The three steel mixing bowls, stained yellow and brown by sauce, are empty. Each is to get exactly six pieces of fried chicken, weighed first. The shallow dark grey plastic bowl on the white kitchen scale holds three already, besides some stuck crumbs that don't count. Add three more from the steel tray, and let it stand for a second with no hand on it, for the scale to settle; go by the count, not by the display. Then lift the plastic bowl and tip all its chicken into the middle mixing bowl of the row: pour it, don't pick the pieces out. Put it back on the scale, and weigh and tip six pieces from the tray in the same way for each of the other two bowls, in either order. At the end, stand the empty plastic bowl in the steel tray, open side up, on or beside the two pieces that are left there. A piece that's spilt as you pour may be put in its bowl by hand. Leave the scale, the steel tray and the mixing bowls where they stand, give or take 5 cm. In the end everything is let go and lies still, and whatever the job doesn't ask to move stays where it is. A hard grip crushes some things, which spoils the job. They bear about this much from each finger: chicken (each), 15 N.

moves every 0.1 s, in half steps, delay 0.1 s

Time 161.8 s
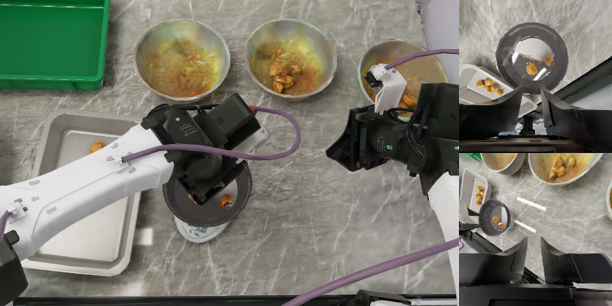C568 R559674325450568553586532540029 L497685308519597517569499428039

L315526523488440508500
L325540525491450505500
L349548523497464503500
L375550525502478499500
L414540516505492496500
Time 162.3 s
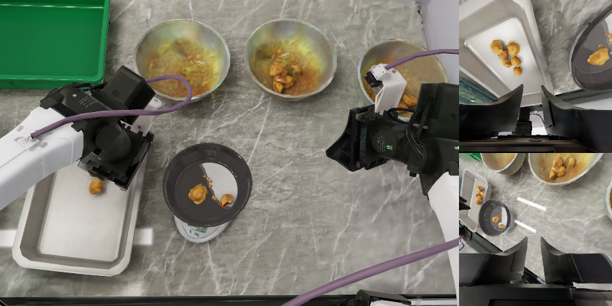C568 R559674325450568553586532540029 L461693313505599512592500460039

L440530509503498497500
L470510507505504496500
L491494508506506495500
L498488507506506495500
L498486504506504495500
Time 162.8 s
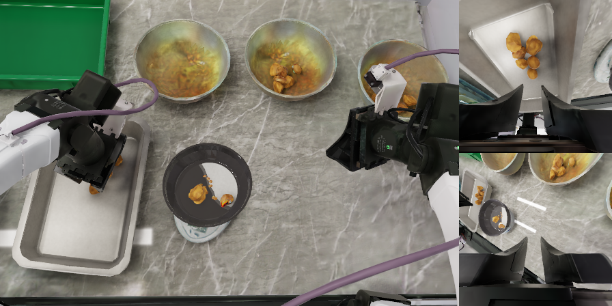C568 R559674325450568553586532540029 L452700314504599512593501464039

L497486500503504495500
L496486498503504495500
L496488498
L497492497
hold
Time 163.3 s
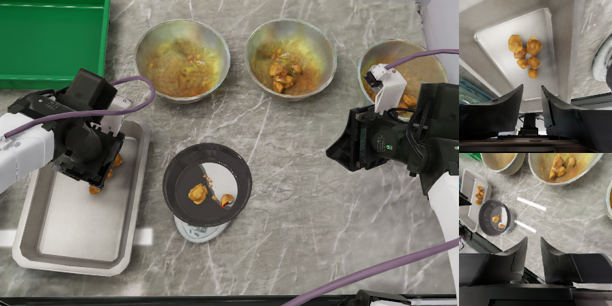C568 R559674325450568553586532540029 L451698314506599515593500463039

hold
hold
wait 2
L501516504501490502500
L503530510503482500500
L503544510503484500500
